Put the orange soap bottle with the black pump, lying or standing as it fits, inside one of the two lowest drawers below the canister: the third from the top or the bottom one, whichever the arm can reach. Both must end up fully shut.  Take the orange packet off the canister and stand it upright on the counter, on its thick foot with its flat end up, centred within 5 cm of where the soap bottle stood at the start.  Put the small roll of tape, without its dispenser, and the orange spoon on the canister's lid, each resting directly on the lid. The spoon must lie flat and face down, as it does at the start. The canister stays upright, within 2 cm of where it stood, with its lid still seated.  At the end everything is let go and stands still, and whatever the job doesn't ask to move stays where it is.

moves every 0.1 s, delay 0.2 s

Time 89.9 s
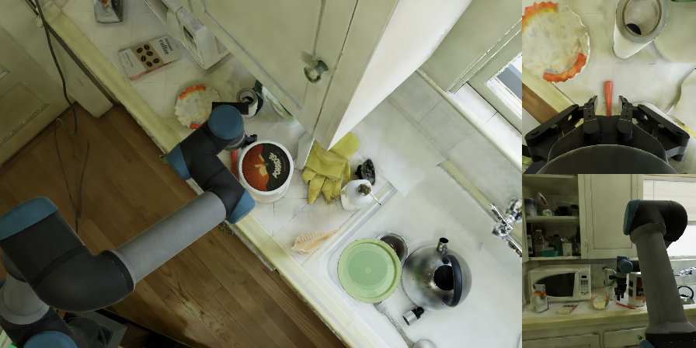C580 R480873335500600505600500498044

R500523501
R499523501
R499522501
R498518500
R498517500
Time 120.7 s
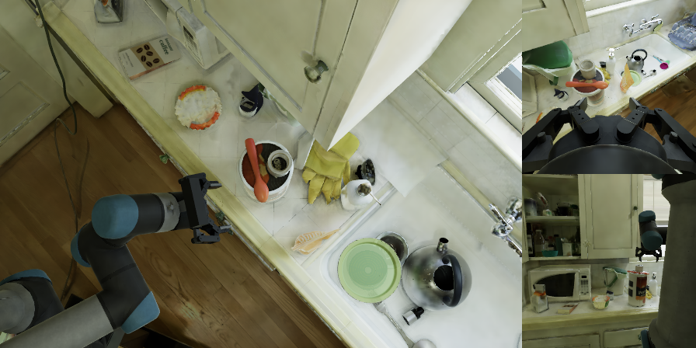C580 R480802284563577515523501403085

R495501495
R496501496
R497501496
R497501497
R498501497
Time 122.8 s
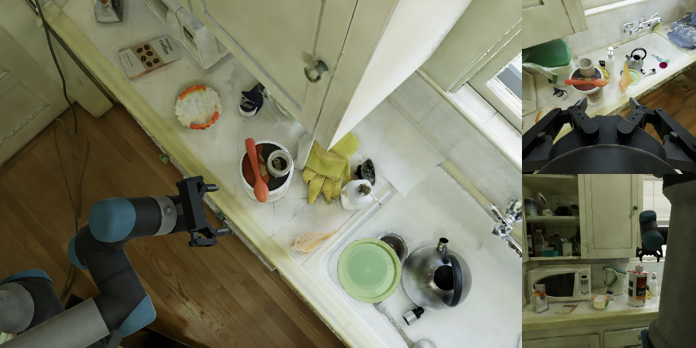C580 R478803283562577515523501403085

done
